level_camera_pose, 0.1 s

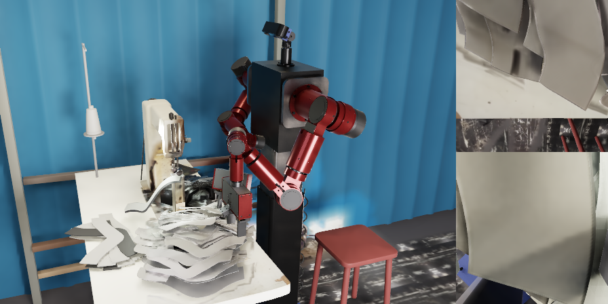R 1 846 1671, -15 94 -30, -91 -1 40, 65. L 27 741 1330, 0 100 0, -36 0 93, 78. Camera 889, 0 34 94, 100 0 0
R500711668485594470409499540065 L507685582500600500464500593078

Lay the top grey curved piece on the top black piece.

R500712668486594470408499540064
